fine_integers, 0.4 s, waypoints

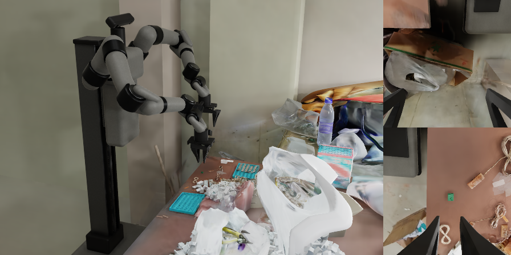R 376 -52 59, 2 1 -100, 100 8 2, 22. L 309 181 135, 2 -1 -100, -100 0 -2, 90. Camera 927 -1648 819, -33 88 -34, 94 35 0
37584,-5248,5933,21282,22981,297,2177,30873,18100,13484,-22152,22145,-260,8968

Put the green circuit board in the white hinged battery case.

37683,-5051,932,21048,23380,74,2261,30873,18100,13484,-22151,22145,-260,8943
